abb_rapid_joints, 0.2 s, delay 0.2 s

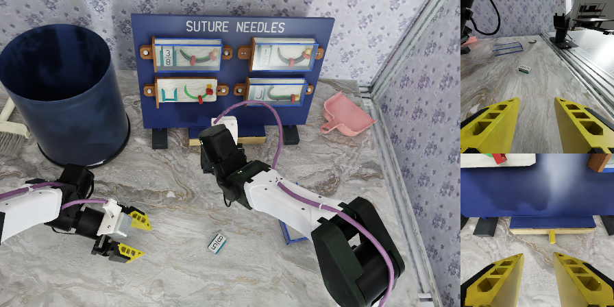R joints 34 113 74 -8 22 21, 457 -71 85, 74 5 -67, 6 -100 0, 40. L joints -13 106 52 -39 70 94, 240 96 71, -21 -91 -35, -98 22 1, 48. Camera -1 2 841, 51 -11 -85, -4 -99 11
T_ROB_R: MoveAbsJ [34.0,112.9,74.3,-7.7,21.6,21.1], vmax, fine, tool0;
T_ROB_R: g_MoveTo 40.1;
T_ROB_L: MoveAbsJ [-13.0,106.2,51.5,-39.1,70.0,93.6], vmax, fine, tool0;
T_ROB_L: g_MoveTo 48.1;

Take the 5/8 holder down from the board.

T_ROB_R: MoveAbsJ [33.3,112.3,73.1,1.7,24.0,-1.9], vmax, fine, tool0;
T_ROB_R: g_MoveTo 40.0;
T_ROB_L: g_MoveTo 47.0;
